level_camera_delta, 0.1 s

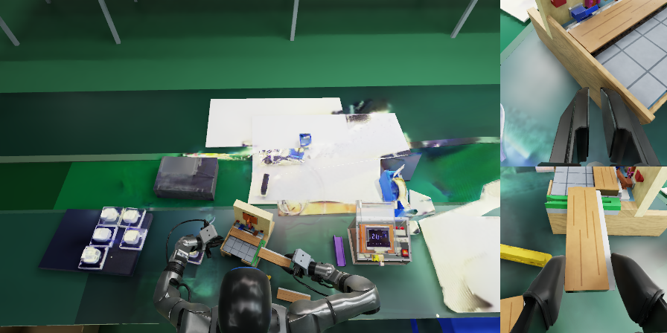R 120 1087 325, -80 47 36, 40 -1 91, 40. L -123 1107 417, 74 57 35, 43 0 -90, 10. Camera 1178, -1 82 57, 100 1 0

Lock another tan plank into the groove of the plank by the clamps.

R498505501498502499460 L500500500500500500499
